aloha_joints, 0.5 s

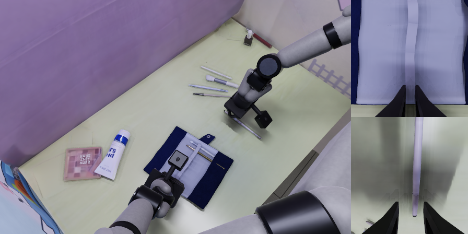R joints -55 64 -88 -108 -71 -24 -38, 323 -216 25, 17 -1 -99, 0 100 -1, 26. L joints -68 48 -110 -98 41 5 -12, 301 107 24, 8 -50 -86, -99 -17 0, 10. Camera 103 303 889, 35 -37 -86, -72 -69 0
[-1.183, 0.837, -1.926, -1.718, 0.715, 0.089, -0.215, 0.11, -0.965, 1.113, -1.534, -1.885, -1.240, -0.423, -0.669, 0.29]

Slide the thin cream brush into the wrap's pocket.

[-1.183, 0.837, -1.926, -1.718, 0.715, 0.089, -0.215, 0.00, -0.936, 1.085, -1.531, -1.850, -1.265, -0.402, -0.650, 0.29]
